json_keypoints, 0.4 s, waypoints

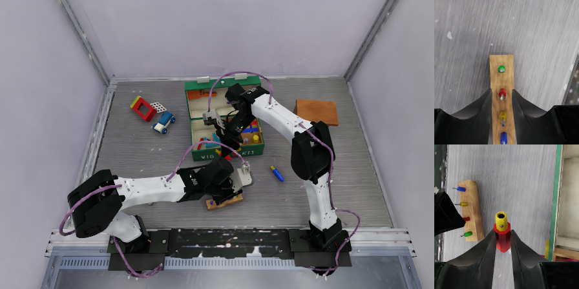R 282 14 134, -39 66 -65, 91 14 -40, 16. L 150 -8 68, 19 -62 -76, -96 -27 -1, 22. Camera -159 17 955, 50 2 -87, 0 -100 -2
{"right": {"points": [328.3, -64.8, 211.7, 265.7, 11.7, 141.3, 298.5, 16.6, 126.7]}, "left": {"points": [127.7, 67.0, 159.2, 129.8, -13.6, 67.9, 170.1, -2.3, 68.4]}}

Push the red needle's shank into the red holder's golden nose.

{"right": {"points": [328.3, -64.8, 211.7, 273.0, 12.8, 138.0, 291.1, 15.5, 130.0]}, "left": {"points": [125.4, 72.0, 139.6, 128.2, -6.5, 46.7, 167.3, 4.9, 47.2]}}
